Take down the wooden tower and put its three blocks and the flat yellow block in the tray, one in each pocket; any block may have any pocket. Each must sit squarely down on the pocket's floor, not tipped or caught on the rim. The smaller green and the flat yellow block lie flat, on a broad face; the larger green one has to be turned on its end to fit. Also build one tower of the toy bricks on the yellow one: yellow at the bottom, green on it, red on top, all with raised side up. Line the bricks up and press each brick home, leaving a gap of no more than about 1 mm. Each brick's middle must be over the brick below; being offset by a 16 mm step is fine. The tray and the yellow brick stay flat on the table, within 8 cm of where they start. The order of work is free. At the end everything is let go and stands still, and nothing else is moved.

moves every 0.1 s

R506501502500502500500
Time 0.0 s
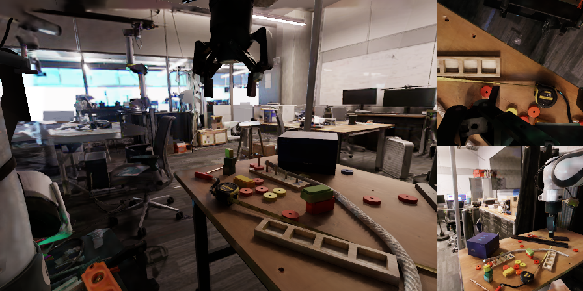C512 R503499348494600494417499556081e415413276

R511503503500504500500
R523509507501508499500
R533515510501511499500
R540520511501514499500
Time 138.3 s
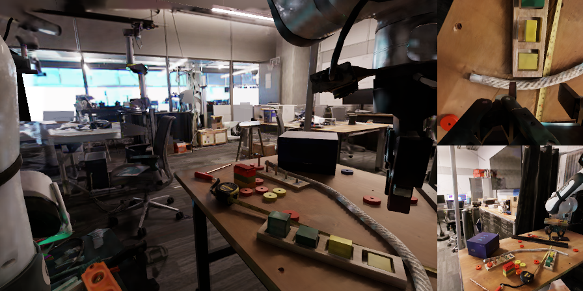C512 R559534318499600500555500583047e455412299

hold
hold
hold
hold
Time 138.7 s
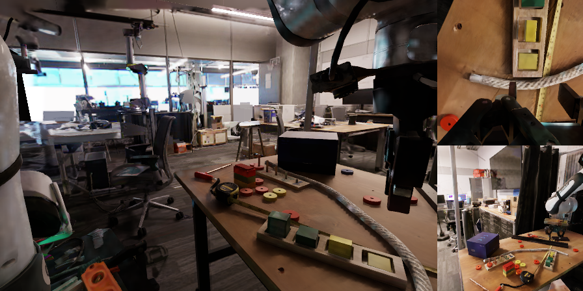C512 R559534318499600500555500583047e455412299

done
